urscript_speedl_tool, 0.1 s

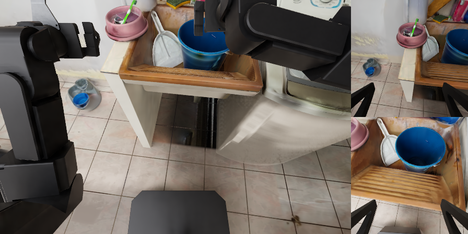R 111 243 417, -4 71 71, 100 0 6, 93. L -247 243 368, 0 48 88, 100 1 0, 100. Base. Camera 742, 0 87 49, 100 0 0

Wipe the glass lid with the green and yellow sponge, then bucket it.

speedl(in_tool([0.000, 0.000, 0.000, 0.00, 0.00, 0.00]), a=5) # right
rq_move(17) # right
speedl(in_tool([0.000, 0.000, 0.000, 0.00, 0.00, 0.00]), a=5) # left
rq_move(2) # left
set_base([0.048, -0.011, 0.04])
